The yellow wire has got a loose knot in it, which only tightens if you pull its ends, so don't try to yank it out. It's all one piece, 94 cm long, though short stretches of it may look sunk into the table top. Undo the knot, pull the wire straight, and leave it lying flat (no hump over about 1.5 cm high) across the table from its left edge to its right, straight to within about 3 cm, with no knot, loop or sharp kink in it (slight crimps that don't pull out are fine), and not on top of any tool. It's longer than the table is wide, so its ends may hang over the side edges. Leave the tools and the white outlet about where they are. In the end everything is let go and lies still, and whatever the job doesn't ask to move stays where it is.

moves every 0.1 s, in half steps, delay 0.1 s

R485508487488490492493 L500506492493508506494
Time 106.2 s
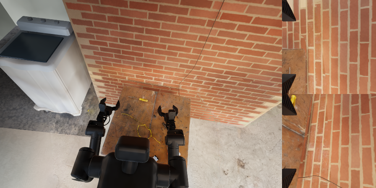C556 R564794422494530595600504506108e563785275 L450792437521527594598500478108e426789292

R470514476476482484493 L500512482484518513493
R464506473476478481487 L500506480483522516488e421480525
R460504474476476481489e574480534 L500502482485522515490e420476529
R461508471474476481486e572476542 L500506480483522518487
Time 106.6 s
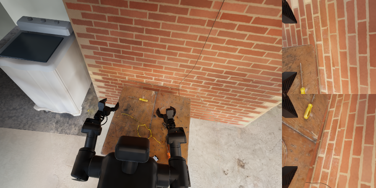C556 R557799416485548586598496520097e572783279 L450795433530540586593505464097e415786296

R466506474475478479490 L504508479483522516491
R460506474476478483486 L502506481483522516488
R460506474476476483490 L502508481483522516491
R462506475476476481486 L502506481483522516488
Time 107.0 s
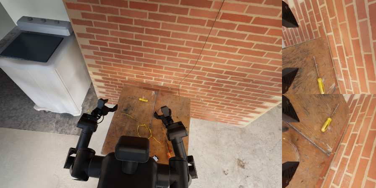C556 R551802410480564574593489534084e581779288 L450798429537553576587509451086e404781302

R462506475476476481490 L504508479483522516491
R462506475474476481486 L502510479483520516488
R464508475474478481490 L500512480483520516491
R476510472471478477486e577384605 L500512480483522516488
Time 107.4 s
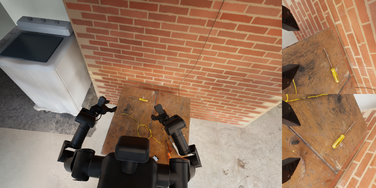C556 R542805403478579556584487552067e589768305 L451800423542568560576511435072e395772311

R473512467468474474490e556376611 L500512480483522516491
R475512466466474472487e532374614 L500512480481522516488
R480510472468474474491e505382605 L500512480481522516491
R482506481473478477487 L498510482483522516487
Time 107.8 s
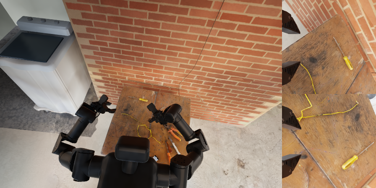C556 R535808396481591536573489567055e595752321 L451803419542578546565509424061e389764318

R475510477475478479490 L498512482483520516491
R469510478477478480486 L498510482483518516488
R476508483480482484490e459428558 L499508484486516513491
R483506487485486485493 L498508490490514510494
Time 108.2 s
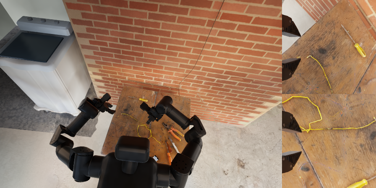C556 R529811390489598516561494579040e590737335 L451805415539587529552505415048e387755326

R495502497492492491500 L497506495493508506500
R492502493492494493492 L497504496495506505493
R494504493492494493492e480462521 L497504495495506505493
R488504490492492493494e476458521 L499504494495506505494
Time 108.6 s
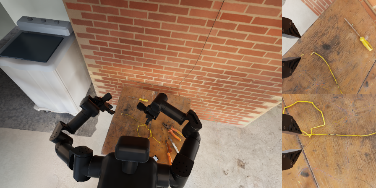C556 R527812388494600508555497583033e584730340 L451806413537590522547503412041e387751330

R495502495492494491500 L499504494495506505500
R492502493492494493500 L499502494495508505500
R491504494492492493500 L499504494495506505500
R495504495495494495500e480462514 L497502496497504505500
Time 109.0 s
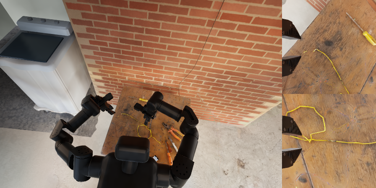C556 R524813386499600501551500586029e579724344 L451807411535592517542501409038e387749332

Re491466508
R509496506
R503498504
hold
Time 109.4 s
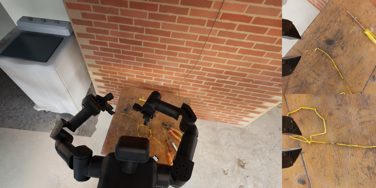C556 R524813386500600500549500587029e577720345 L451807411534593516541501409038e388748334

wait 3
R484512501500488500500 L517524505493496514500
R465524501500476500500 L534548507485492528500
R473518497500480500500 L539534500488496519500
R475516499500480500500e477470509 L529534504488494521500
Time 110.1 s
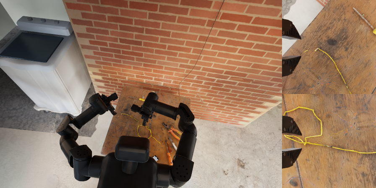C556 R520815386499600500541501591029e574719346 L455812412524597511544500410038e396748340

R473520506500476500500e471466510 L527544511487490527500
R482516504501482496500 L535534503490498520500
R488518502502486498500 L517530505491496516500
R484522501502486500500 L511532506493494516500
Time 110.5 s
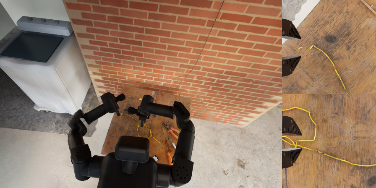C556 R515819386499600500529501596029e570715348 L460819413509600504548500412038e410747349

R485522499500486498500 L520534500493496516500
R489516496500490500500 L511522502494498511500
R496516501 L505516503
R500518502 L500516502
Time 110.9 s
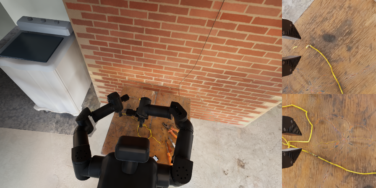C556 R512822387500600500521500598029e568716348 L463825413500600500550500413038e419746353

R500522500 L502518500
R500520498 L504518497
R499518496 L504514499
R500518498 L504514499
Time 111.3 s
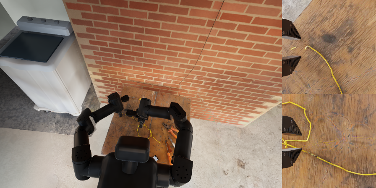C556 R513825387499600500521500598029e567718348 L462828414499600500550500413038e420747352

R498518498 L504514499
R500512498 L504510499
R500506498500500498472 L504504499
R500502500500500500472
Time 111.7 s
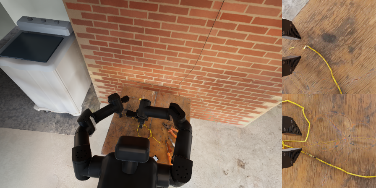C556 R512828387500600500521500598025e567719348 L462830413499600500550500413038e421748352

R500502500500500500480
hold
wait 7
R506472507 L500504500
R511444516 L500506500
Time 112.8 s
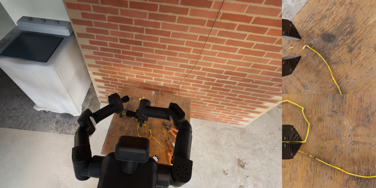C556 R513827387500600500521500598002e567718348 L463830414500600500550500413038e421748352

R514424526 L500508500
R506448519 L498506500
R506448517 L498506500
R509438514 L498506500
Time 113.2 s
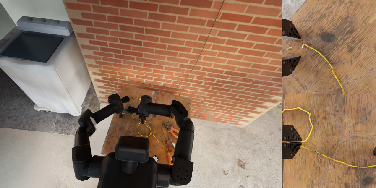C556 R515817390500600500521500598002e569711348 L463831414500600500550500413038e421749352

R514422526 L498508500
R508450519 L500504500
R508450517 L500504498
R509438512 L497504496
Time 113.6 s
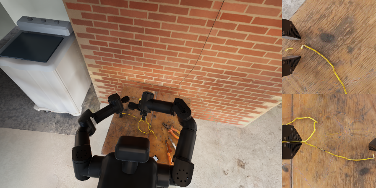C556 R517806392500600499521501598002e571703347 L463832414500600500550500413038e422749352

R513422524 L497504496
R508450517 L497504496
R507450513 L497504496500498500463
R508438511 L498504498500500500463
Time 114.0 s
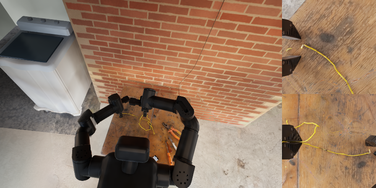C556 R519795395500600500521500598002e572697346 L463832414500600500550500413033e422749352

R510420520 L495500497500500500471
R500500500500500500499 L500500500500500500490
R500500500 L500500500
R500498490
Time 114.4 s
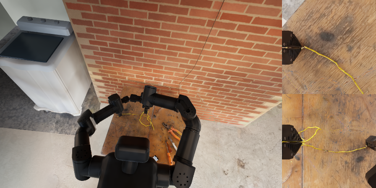C556 R521790395500600498522502598002e572692345 L463831413500600500550500413001e421749351

R497480507
R496494503
R496498501
R496498501
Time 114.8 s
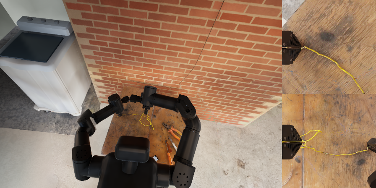C556 R521788396500600499521501598002e572692345 L463831413500600500550500413001e421749351

R510458508
R524422516
R534398528
R536400527
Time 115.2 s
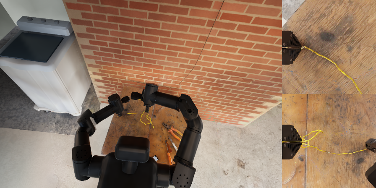C556 R523778397500600498521502598002e573686343 L463831413501600500550500414001e421749351

R538404527
R543406528
R551418528
R557426527504504499499e524476477
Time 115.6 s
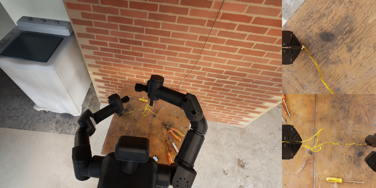C556 R532758402500600498520502598002e576676337 L463831413501600500550500414001e421749351

R566440525502506500499e528486480
R566446525
R571450526502504500499
R575450527504506499499
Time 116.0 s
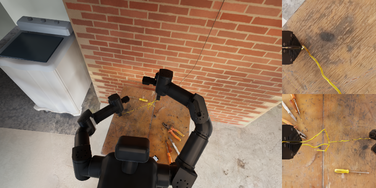C556 R543748406500600498522502597002e580673334 L463831413501600500550500414001e421749351

R575450525502506502499
R575450525
R575450527502506500499
R577452527504506499499
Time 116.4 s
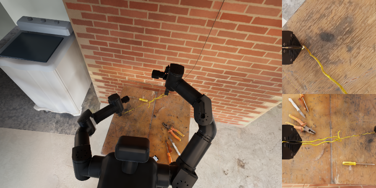C556 R556739410499600498524502597002e584671331 L464831413501600500550500413001e421749351

R558464523505506497499 L488504500
R538474517507508496499 L473510499499496506500
R505492503 L487508497
L504498501
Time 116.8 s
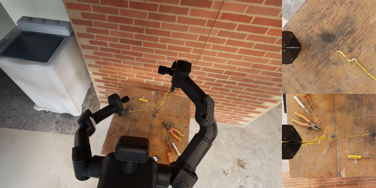C556 R565734414500600501528499596002e585671330 L463831413500600500551500414000e421749351

L504498499
hold
hold
hold
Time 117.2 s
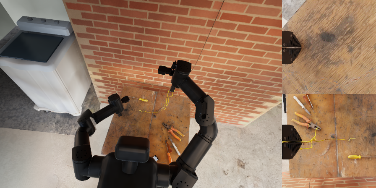C556 R565734414500600501528499596002e585671330 L463831413500600500550500414000e421749351

hold
hold
hold
hold
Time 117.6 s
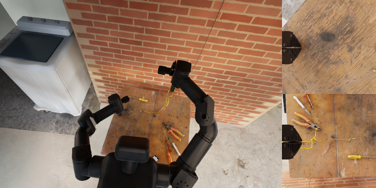C556 R565734414500600501528499596002e585671330 L463831413500600500550500413000e421749351

hold
hold
hold
hold
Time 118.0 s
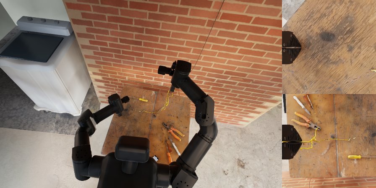C556 R565734414500600501528499596002e585671330 L463831413500600500550500413000e421749351

hold
hold
hold
R497486496500490500499 L513474501
R492474493500482500499 L527446501
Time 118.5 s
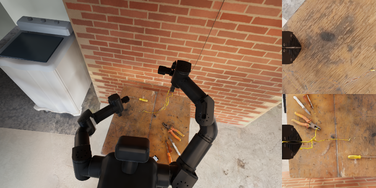C556 R564733413500600500525500597002e585670330 L464830413500600499551499414000e421748352

R495474495500486500499 L525450503
R495472495500484500499 L538470504507512492514
R492466493500478500499 L556482503512524487507
R492460493502476502499 L572486503513530483508
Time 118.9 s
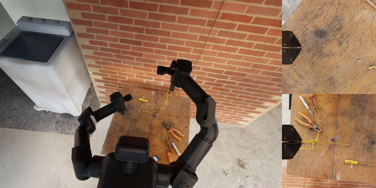C556 R563729412500600499513501599002e585669329 L471822413503600502545501411004e422746353

R492462493502478502499 L573492505511528483500
R497474495500486500499e493480487 L546498503506518491500
R495474495500486500499e489478488 L549498502508518488506
R499468494502482498499 L564496505511524485506
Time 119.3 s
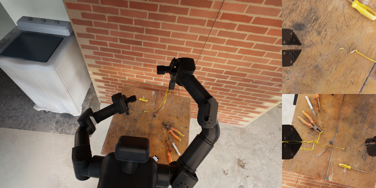C556 R561723411499600500499500600002e585667327 L483821414514599508529504404008e422748352

R499474496502486500499 L549498502508518488500
R497474496502486500499 L549498502508518490506
R492470493500480500499 L560496506510524488505
R495474495500486500499 L547498502506518489500
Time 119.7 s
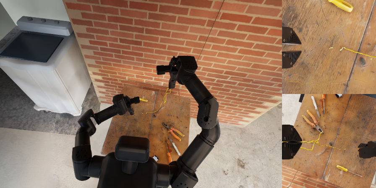C556 R559718409500600500487500599002e585665326 L495820415524596511514508401015e422750351

R495476497502488502499e488484492 L544498505508518488507
R493474495500484500499e486482491 L559498508509524486506
R501476496502488498499 L548498504508518490500
R502490500 L542498506506514491507
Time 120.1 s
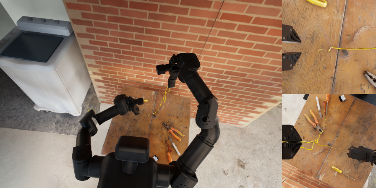C556 R558713408499600500476500597002e583663325 L507819415534593512499513401021e425751351

R504496499 L546498505508518490506
R504498499 L548498504508518490500
Re489488494 L525502503505508495500
Re486486493 L517504503503506495505
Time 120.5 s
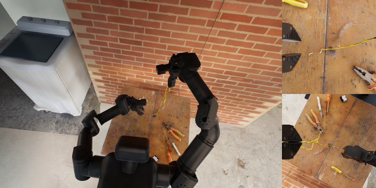C556 R557713408499600500475500597002e583662324 L516818416542590513488519403027e428751351

R506498501 L521502504503508495505
R502498502 L523502503503510495500
L517500505503508495500
L511500506504504497500
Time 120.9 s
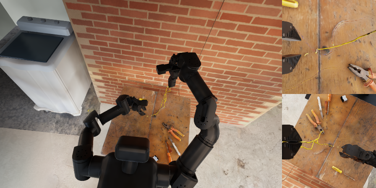C556 R558712408500600500475499597002e581661324 L521818416546588511482522404031e430752351

Re487488495 L511500504504504497500
Re485486495 L515500503504506497500
R504498501 L513500503502504498500
L509500504502504498500
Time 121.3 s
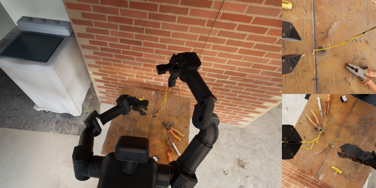C556 R558713408500600500475500597002e580660323 L523818416548587511480524405031e431752352

L503500504
L499502504
hold
hold
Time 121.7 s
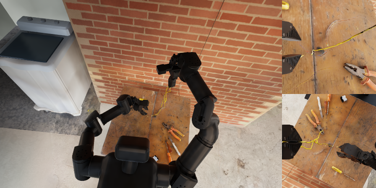C556 R558713408499600500475500597002e580660323 L524818416549586511478524405031e432752352

hold
hold
L523504493501484496500
L547510482502470491500
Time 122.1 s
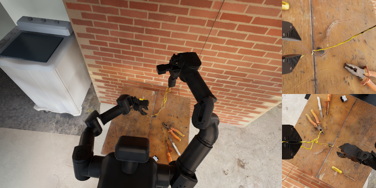C556 R558713408499600500475500597002e580659323 L525818417549586513481525405031e433753351

L566514464500468488496
L561512467499468486500
L538506478498480490500
L530512486497488495500
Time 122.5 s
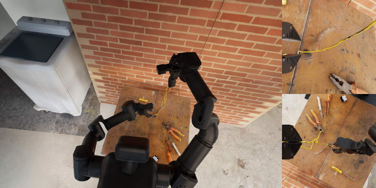C556 R558713408499600500475500597002e580659323 L535820413551582525504527404029e437760346

L528516498499488496500
L529520494499488496500e521506494
L511514496500492498500e506498501
L505512503
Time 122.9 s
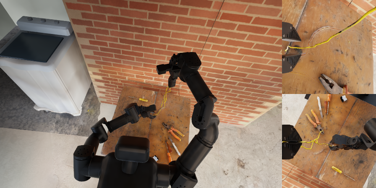C556 R558713408499600500475500597002e580659323 L541823411551581529513526404028e441762344

L508512507
L509514504
L507514505
L507514505
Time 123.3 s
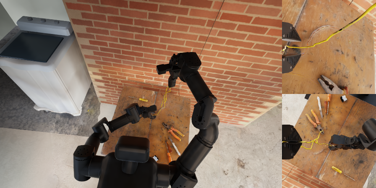C556 R558713408499600500475500597002e580659323 L543825412551581529513526404028e443762345

L507512505
L507510503e506486509
L503506504500500500472e500486510
L497502505500502502472
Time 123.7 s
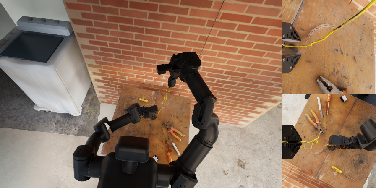C556 R558713408499600500475500597002e580659323 L545826413552581529513526404020e445761345

L496504503500500502480
L498502500
hold
hold
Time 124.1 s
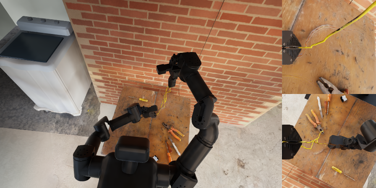C556 R558713408499600500475500597002e580659323 L544827413551581529512526404002e445760346

hold
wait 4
R498504500500496500499 L470494504500502502499
R498506502500492500499 L441488510499502504499
R498510502500492500499 L424484518499500506499
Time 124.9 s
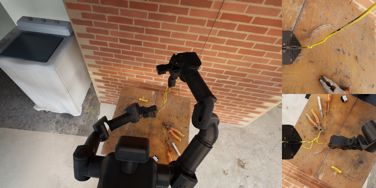C556 R558713408500600500473499596002e580660323 L541826413550582528511526404002e442760346

R500508502 L459486511
R500512502498494500499 L461490508501502504499
R498520502498492500499 L444492507501504506499
R500526502498492500499e496500501 L424490518502502508499
